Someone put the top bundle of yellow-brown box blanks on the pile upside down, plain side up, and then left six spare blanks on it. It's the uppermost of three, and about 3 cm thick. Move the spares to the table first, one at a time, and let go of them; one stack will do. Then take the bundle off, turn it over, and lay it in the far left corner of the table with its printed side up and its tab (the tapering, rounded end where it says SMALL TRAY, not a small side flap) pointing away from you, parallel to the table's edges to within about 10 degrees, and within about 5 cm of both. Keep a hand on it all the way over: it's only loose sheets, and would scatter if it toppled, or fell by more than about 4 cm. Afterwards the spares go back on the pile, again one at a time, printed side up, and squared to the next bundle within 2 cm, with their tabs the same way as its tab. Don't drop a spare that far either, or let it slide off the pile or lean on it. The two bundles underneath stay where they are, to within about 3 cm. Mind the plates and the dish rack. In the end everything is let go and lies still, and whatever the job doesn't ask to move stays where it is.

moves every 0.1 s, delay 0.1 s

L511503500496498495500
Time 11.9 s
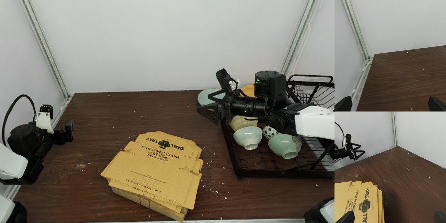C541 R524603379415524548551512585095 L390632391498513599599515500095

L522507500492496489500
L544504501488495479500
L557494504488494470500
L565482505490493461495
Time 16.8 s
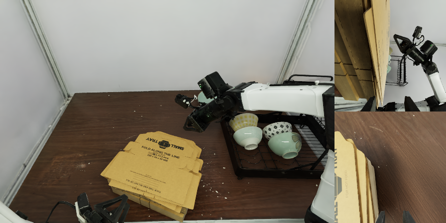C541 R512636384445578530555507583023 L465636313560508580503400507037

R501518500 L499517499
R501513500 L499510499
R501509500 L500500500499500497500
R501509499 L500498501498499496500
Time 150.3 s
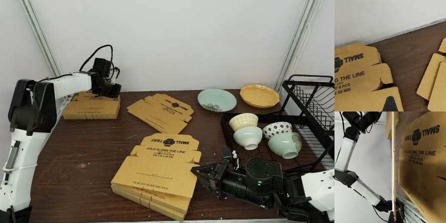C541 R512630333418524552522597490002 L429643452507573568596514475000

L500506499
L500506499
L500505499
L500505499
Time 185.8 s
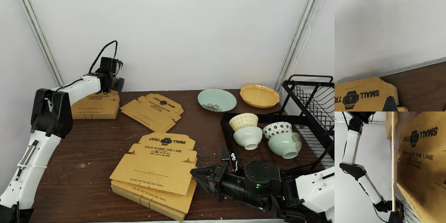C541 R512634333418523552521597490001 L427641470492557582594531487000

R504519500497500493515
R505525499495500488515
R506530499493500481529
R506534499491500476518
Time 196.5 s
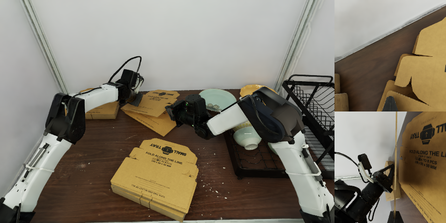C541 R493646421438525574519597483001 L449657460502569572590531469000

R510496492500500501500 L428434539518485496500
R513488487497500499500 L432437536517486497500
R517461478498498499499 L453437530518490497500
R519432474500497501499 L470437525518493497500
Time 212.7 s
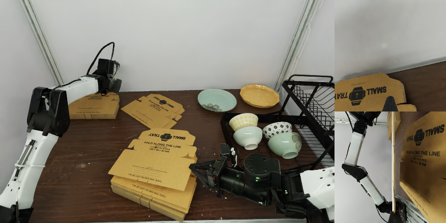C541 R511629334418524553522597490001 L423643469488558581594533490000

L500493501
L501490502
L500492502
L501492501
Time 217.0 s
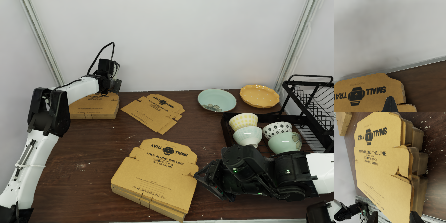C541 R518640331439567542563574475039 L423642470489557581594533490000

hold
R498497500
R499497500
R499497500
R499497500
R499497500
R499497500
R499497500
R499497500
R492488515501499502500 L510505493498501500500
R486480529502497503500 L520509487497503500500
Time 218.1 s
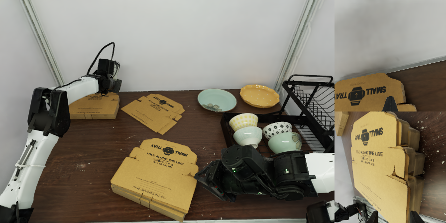C541 R519640331439567542564573475039 L423642469489557581594533490000

R476467559505501509500 L532513479493505501500
R467459578508504514500 L545511475492507502500
R463462590511509518500 L551511473490509502500
R463465595513513521500 L550516470488509503500
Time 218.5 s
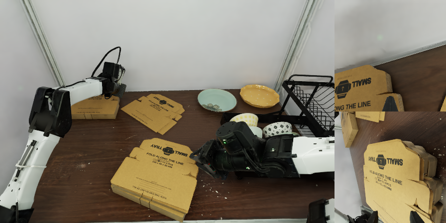C541 R514634353439563549557577472039 L434647463493563577592534481000

R466476593512514520500 L537524477488507503500
R471483592511516519500 L525530485489506502500
R472488590509515517500 L513530495491503501500
R473491588508514515500 L507535500493502501500
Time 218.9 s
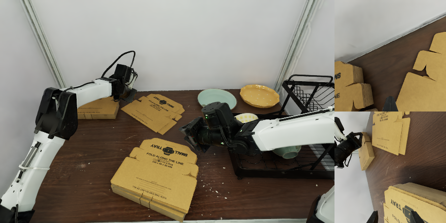C541 R506636380442553562544584470039 L444648458498568573590533472000

R470487589510512516500 L503544500492501502500
R469483591512510516500 L500550496492501503500
R474502581512508514500 L499546497493500503500
R480521570510506511500 L499538497494500502500
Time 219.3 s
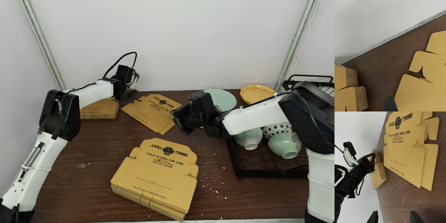C541 R497638407444542572532590472039 L445653458498570572590533470000

R489543543504504506500 L499536498495500502500
R494555523500502503500 L499537498495500502500
R496543509500501502500 L499539497495500502500
R495527506501500503500 L499541496495500502500
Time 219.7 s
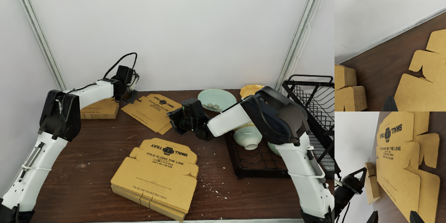C541 R497658415448545572533589469039 L445653458498570572590533470000

R494507507503500504500 L498542496495500502500
R494495507503500505500 L498543495495500502500
R495494506503500505500 L499538496496500502500
R495494506502500504500 L499536497496500502500
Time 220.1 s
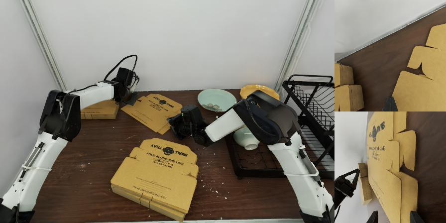C541 R496662415447545572533589469039 L445656458498571571589533470000

R495494506502500504500 L499531498496500502500
R496495505502500504500 L499529498497500501500
R497496505502501504500 L499529498496500501500
R498497503501501503500 L499530498496500501500
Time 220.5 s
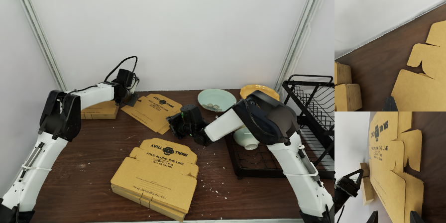C541 R495661416446543573531590470039 L445657457498571571589533470000

R499497502 L499527498496500502500
R500497502 L500522498497500501500
R500497501 L500510500
L500502500
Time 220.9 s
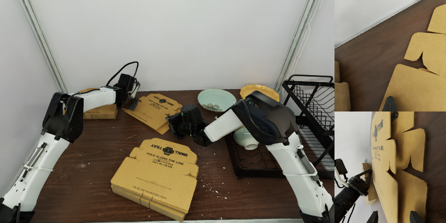C541 R495660417446541573529591471039 L444663457497573569589533469000

L500502500
L501502500
L500502500
L500502500
L500502500
L500502500
L500502499
L500502499
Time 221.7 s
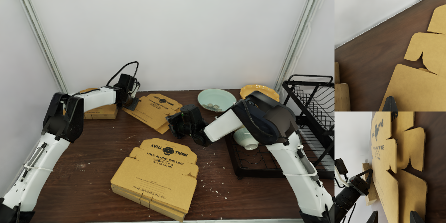C541 R495660417446541573529591471039 L445663457497572569589533469000

L500502499
R498502504 L500502499
R495504508 L499502499
R492505512499500499500 L500502499
R492512512497500497500 L499502499
R494518510496500496500 L500502499
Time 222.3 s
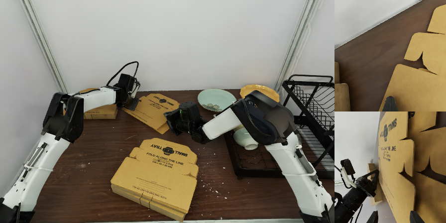C541 R492657421445537575527593473039 L445663457497572569589533469000

R495519508495500496500
R496517506496500496500 L501493502501500500500
R497514505497500497500 L502485506502500500500
R497504504500500500500 L502476510505500499500
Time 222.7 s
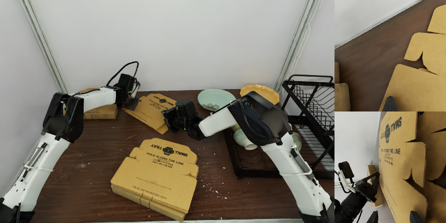C541 R489657424445538574527592473039 L445663458497572569589533469000

R497495504503500502500 L503468512507499498500
R499492502504500504500 L503458513510499497500
R500488501506499507500 L504448516513499496500
R501485500507499508493 L503440518515498495500
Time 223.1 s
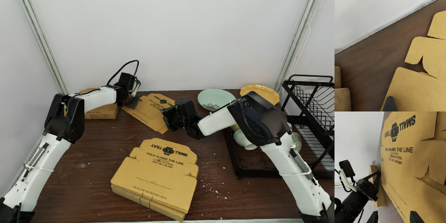C541 R488655425444535576525594475039 L445662459498571570589533469000

R503486498507499508493 L504431520518498495500
R504493495505499506481 L500424523520497494500
R504496493504499505485 L496420524521496494500
R503499493502499504472 L481424525519494495500
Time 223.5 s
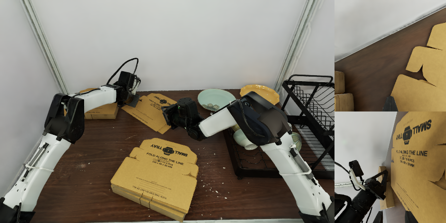C541 R489652426443527578519596481019 L446659461500567574590533471000

R503503493501499503481 L469427525517492496500
R504499493501499503492 L452430527515489497500
R504496492501499503500 L441432528514488497500
R507493488 L441437525513488498500
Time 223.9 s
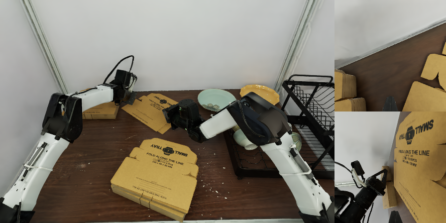C541 R490652425443524578517597482000 L438656466496564576592532477000

R509489485 L446445519511489499500
R510474482499498500500 L466448513510493499500
R509456481499497500500 L483448509510495499500
R509425477501495502500 L494448507510497499500
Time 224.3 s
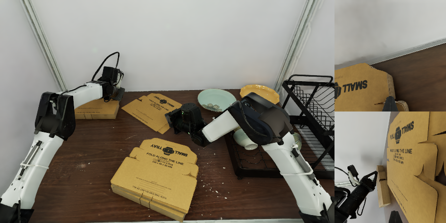C541 R493652421443528578519596479000 L424655469490564576593532485000

R511408471502493502500 L497448506510498499500
R514412452504490503500 L497448506510498499500
R516424436505488503500 L498448506510498499500
R517465417501486500500 L498449506510498499500
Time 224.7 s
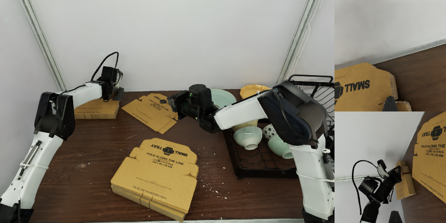C541 R498621412438518577513598487000 L424655469490564576593532485000

R515497408498485496500 L498451506510498499500
R511518401495485494500 L498460505508499499500
R511522400496485494500 L499476504505499499500
R515516405498489496500 L500495502
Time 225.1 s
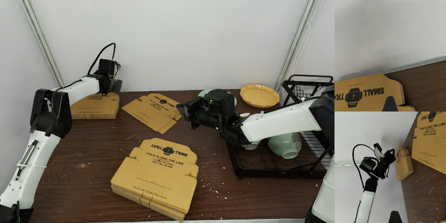C541 R504621385431524568518597485000 L424640471489556582594532490000

R520511410499492497500 L501510500
R519504414501494500500 L501514499
R519501418502496502500 L501514499
R515506425501496503500 L500514499
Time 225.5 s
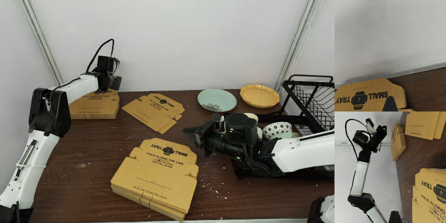C541 R509620357423521561518598489000 L424638471489555583594532491000

R511512431500495502500 L500514499
R508527446498495498500 L500514499
R506537457497494494500 L500514499
R506531477498497494500 L500514499
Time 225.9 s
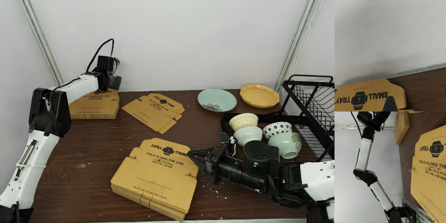C541 R510623337418520554518598491000 L424638471489555583594532491000

R506521488499499496500 L500513498
R505512495 L500509498
R504511496 L500504499
R504512495
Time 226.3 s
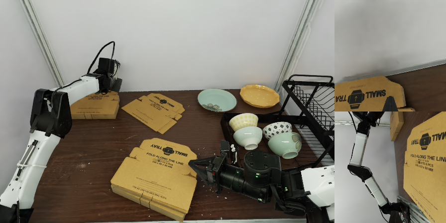C541 R510625336418522554520598491000 L424642471489557581594533490000

R503512494
R503511495
R501506497
R500503499
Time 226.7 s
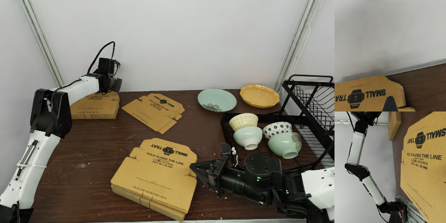C541 R511628334418523553521597490000 L424642471489557581594533490000

hold
hold
hold
hold
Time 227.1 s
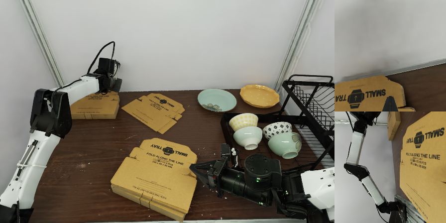C541 R511628334418523553521597490000 L424642471489557581594533490000

hold
R496504514500498500500 L511504494499502501500
R492508527500497501500 L521508487497503501500
R489519553498500497514 L532513479493505502500
R488521570497503494505 L544517472490507503500
R483511581496507493508 L550513469489509503500
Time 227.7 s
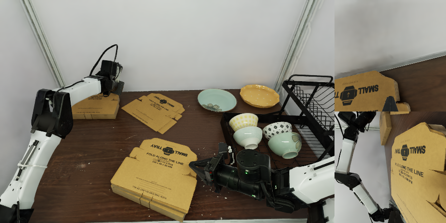C541 R512639347424533556529594483008 L430646467491561579593533485000

R481502585496510493500 L548515468488509504500
R481498585496512492513 L535521475488508503500
R485504584495513489508 L524527483489506503500
R485504585495512490514 L513527493492504502500
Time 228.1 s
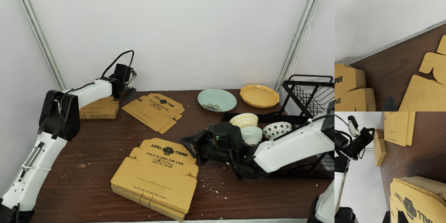C541 R506639375434538565529592476015 L444651460496569573590534473000

R485502585495511491509 L507530497493503502500
R480488591502509497514 L502528496494502502500
R476476595508508503509 L501519497496502501500
R482501581508506503509 L501510498
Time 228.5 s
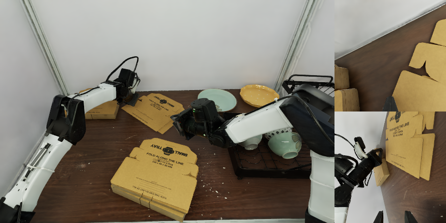C541 R497636402442538572527592473032 L445660460496573569589533470000

R490530566505505501500 L501505499
R499556538500502498500 L501506499
R502562521498501496500 L501508499
R502543512499500497500 L501510498
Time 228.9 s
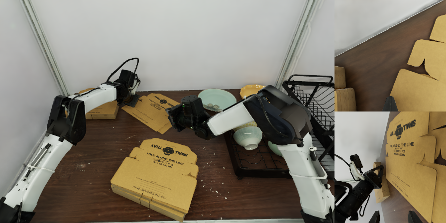C541 R495655416447542574529591469035 L445660459497573568589533470000

R499521510501499499500 L501511497
R498500512504499501500 L502513495
R499494511504499501500 L502511494
R500494510503499501500 L504506495
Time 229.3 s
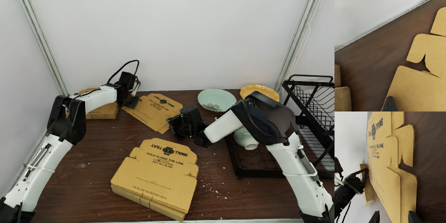C541 R495662416447543573529590469035 L445663459496573568589533469000

R500494510 L504504494
R500494509 L504504493
R500494509 L503504492
R501494508 L503504492
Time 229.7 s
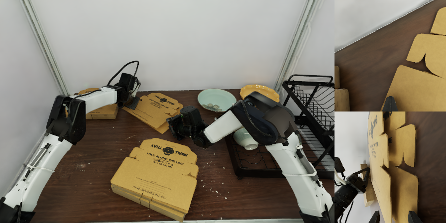C541 R495662416447542574529591470035 L445663459497572570590533470000

R501495506 L503504492
R500496503 L503504492
R498499500 L503504492
R498500499 L503504492497501501500
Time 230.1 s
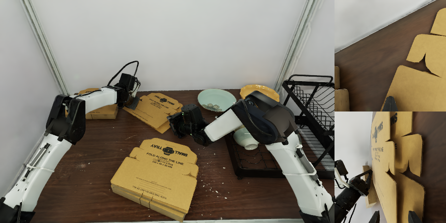C541 R496661419447541574529591471035 L445663460497571570590533471000

L503504492497501501500
L502504493497501501500
L502504493497501501500
L501504495497501501500
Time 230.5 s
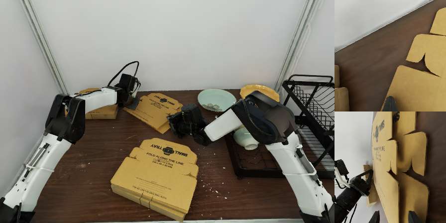C541 R496660418446540574529591471035 L445663459496571570589534471000

L501503496
L501503497
L501503497
L500503498
L500503498
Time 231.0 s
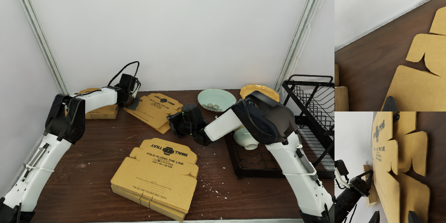C541 R496660418446540574529591471035 L445663458496571570589534470000

L500503498
L500502499
L500502499
L500502499
L500502500
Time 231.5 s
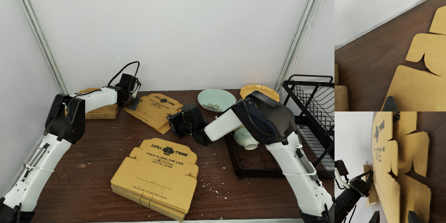C541 R496661418446541574529591471035 L445663458496572569589534470000

L500502500
L500502501
L500502501
hold
L500502501
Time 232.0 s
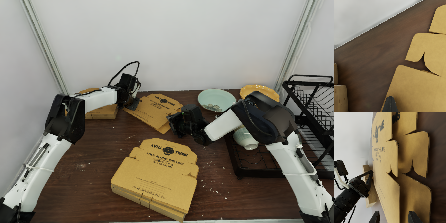C541 R496661418447541574529591471035 L445663458497573569589533469000

L500502502
L500502502
R498501503 L500501502
R495503506499500499500 L500501502
R493503509
R492502510
R493502509
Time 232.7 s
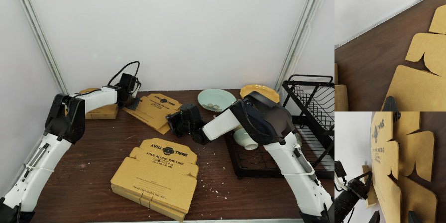C541 R494661421447541574529591470035 L445663458497573569589533469000

R493502509499500499500 L500501501
R493500509
R493496510500500500500 L500502501
R494489508502500502500 L500502501
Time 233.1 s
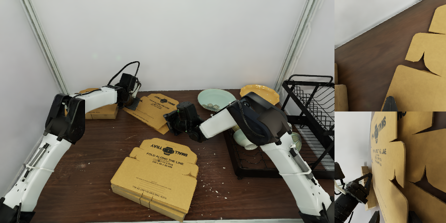C541 R491662424447542574530591470035 L445663457497573568589533469000

R494483507505500504500 L499502501
R496479504506500506500 L501491505503500499500
R497474504508500509500 L502480510505499499500
R498467504511500511500 L504465516509499497500
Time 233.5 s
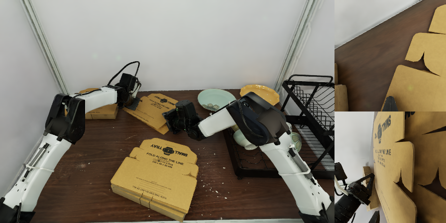C541 R490660425446540574528592472035 L446663458497573568589533469000

R499463502512500513500 L505450521514498496500
R502472500510500511482 L503435525519497494500
R505480498507501509482 L501420530523496493500
R505484498505501507470 L487414535525493493500
